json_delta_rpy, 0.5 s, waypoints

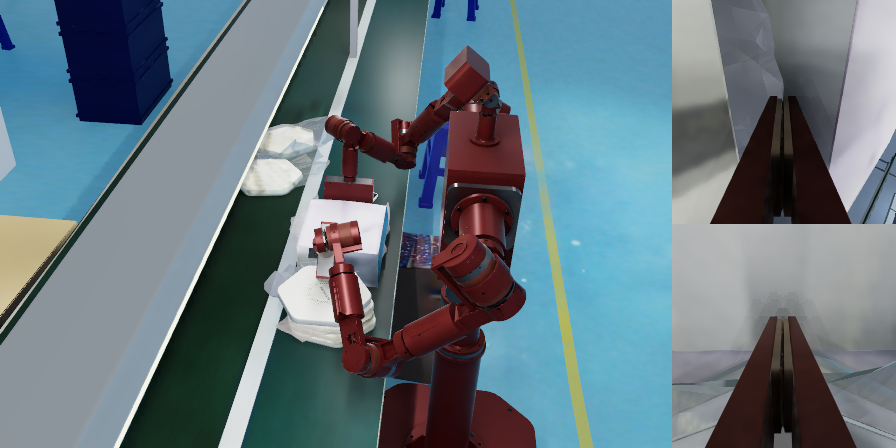R 345 -297 29, 1 11 -99, -100 -1 -1, 0. L 353 -26 99, 1 -71 -71, 0 -71 71, 0. Camera 122 1552 1300, 11 -82 -56, -99 -14 0

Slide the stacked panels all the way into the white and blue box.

{"right": {"position": {"x": -0.1, "y": 3.3, "z": -0.2}, "rotation": {"roll": 0.0, "pitch": 0.1, "yaw": 0.0}}, "left": {"position": {"x": -0.4, "y": -0.8, "z": 0.1}, "rotation": {"roll": -0.2, "pitch": 0.3, "yaw": -0.1}}}
